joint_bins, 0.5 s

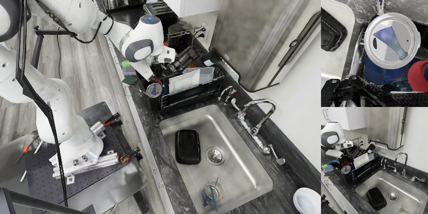R joints -9 -12 17 -150 7 144 -6, 448 54 205, 10 2 -99, -11 99 0, 88. Camera 120 -489 841, 32 51 -80, 85 -53 0

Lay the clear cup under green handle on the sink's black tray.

128 138 128 124 125 142 130 254
